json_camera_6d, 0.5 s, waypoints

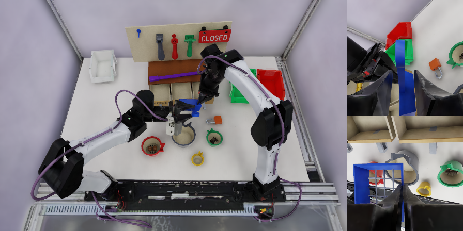R 108 -62 916, -28 36 89, 95 26 19, 3. L 68 -16 826, 99 2 10, -5 94 35, 30. Camera 957, -3 -49 -87
{"right": {"position": [0.108, -0.062, 0.916], "rotation": [0.164, -0.895, 0.415, 0.945, 0.263, 0.194], "gripper": 0.003}, "left": {"position": [0.068, -0.016, 0.826], "rotation": [0.088, 0.354, -0.931, -0.051, 0.935, 0.351], "gripper": 0.030}}

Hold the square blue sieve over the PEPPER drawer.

{"right": {"position": [0.108, -0.061, 0.916], "rotation": [0.164, -0.895, 0.415, 0.945, 0.263, 0.194], "gripper": 0.000}, "left": {"position": [0.073, -0.017, 0.823], "rotation": [0.086, 0.356, -0.930, -0.035, 0.934, 0.355], "gripper": 0.030}}
